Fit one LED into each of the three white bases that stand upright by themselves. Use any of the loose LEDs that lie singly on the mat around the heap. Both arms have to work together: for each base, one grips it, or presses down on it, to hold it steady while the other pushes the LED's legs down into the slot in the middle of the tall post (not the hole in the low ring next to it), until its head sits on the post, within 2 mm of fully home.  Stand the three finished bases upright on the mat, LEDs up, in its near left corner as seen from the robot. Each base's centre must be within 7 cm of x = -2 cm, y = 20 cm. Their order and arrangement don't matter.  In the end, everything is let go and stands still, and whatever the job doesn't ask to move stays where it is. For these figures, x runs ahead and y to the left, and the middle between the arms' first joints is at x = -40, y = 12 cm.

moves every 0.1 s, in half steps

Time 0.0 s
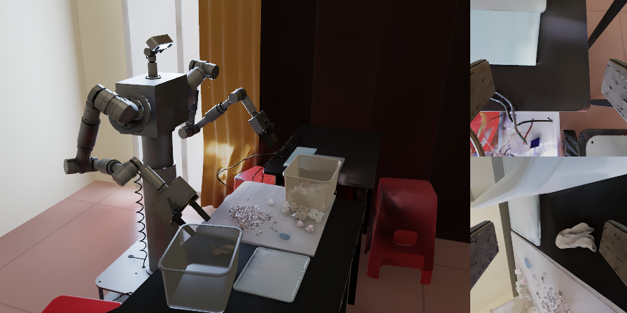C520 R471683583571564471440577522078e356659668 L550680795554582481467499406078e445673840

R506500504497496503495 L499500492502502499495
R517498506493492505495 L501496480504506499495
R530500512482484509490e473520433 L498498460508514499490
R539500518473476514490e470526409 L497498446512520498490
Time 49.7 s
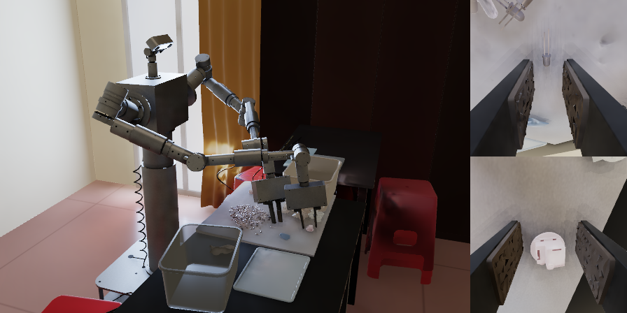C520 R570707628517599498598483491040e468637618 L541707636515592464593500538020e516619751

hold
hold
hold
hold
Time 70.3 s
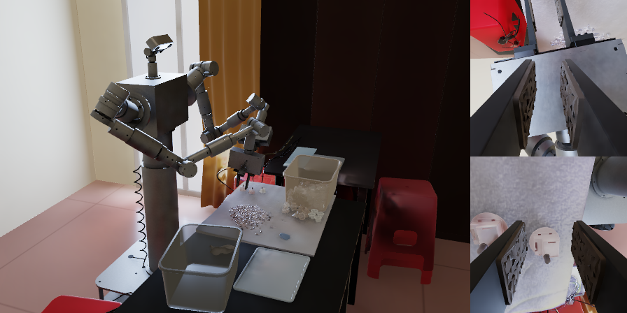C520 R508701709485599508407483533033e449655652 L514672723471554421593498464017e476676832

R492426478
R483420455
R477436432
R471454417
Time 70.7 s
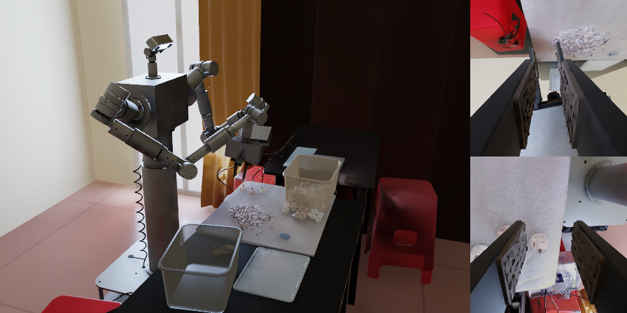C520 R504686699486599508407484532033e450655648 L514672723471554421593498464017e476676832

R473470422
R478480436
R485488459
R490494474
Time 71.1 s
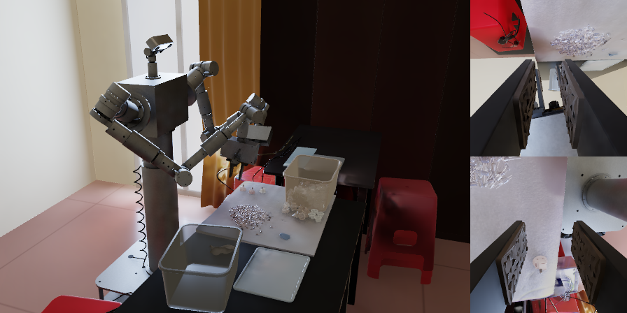C520 R500682687486599509407484533033e448658641 L514672723471554421593498464017e476676832

R496496489
R499498496
hold
hold
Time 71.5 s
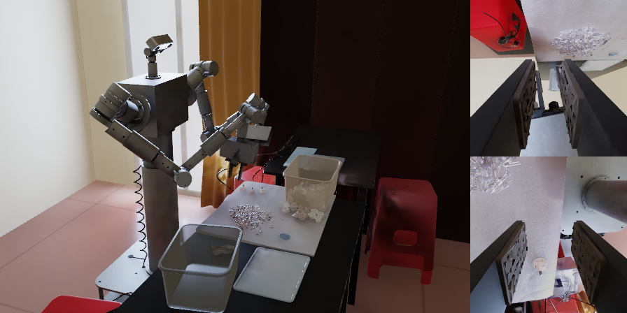C520 R500682686486599508407484533033e448659640 L514672723471554421593498464017e476676832

hold
hold
hold
hold
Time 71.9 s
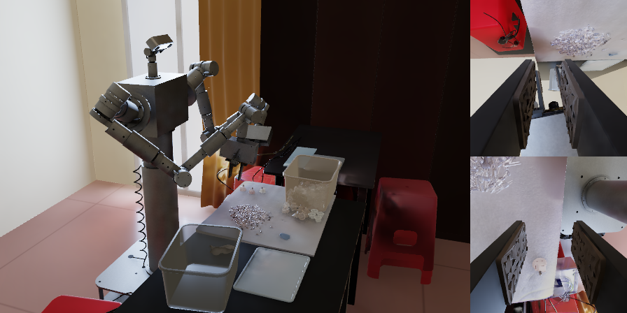C520 R500682686486599508407484533033e448659640 L514672723471554421593498464017e476676832

hold
hold
hold
hold
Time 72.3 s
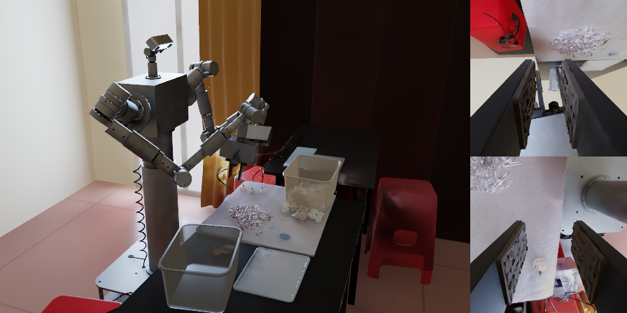C520 R500682686486599508407484533033e448659640 L514672723471554421593498464017e476676832

hold
hold
hold
hold
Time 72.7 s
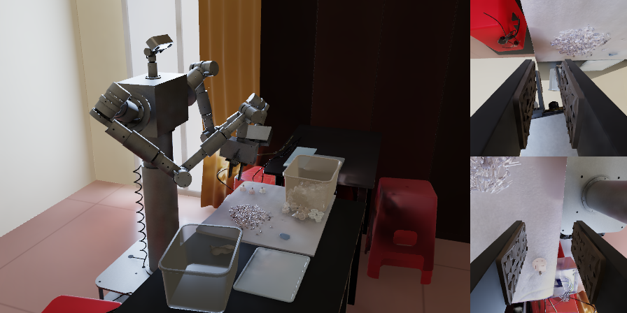C520 R500682686486599508407484533033e448659640 L514672723471554421593498464017e476676832

done
